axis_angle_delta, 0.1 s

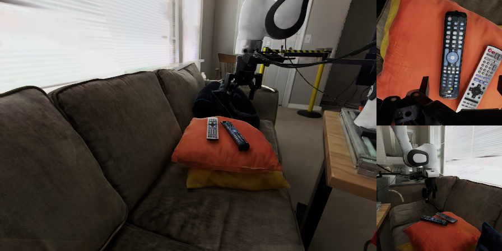R 435 85 348, 1 0 -100, 64 77 1, 84. Camera 215 787 537, 51 -77 -39, -83 -56 1

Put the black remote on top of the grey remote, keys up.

position: 1.3 0.0 -3.6; rotation: 0.02 0.16 -0.99 3.1
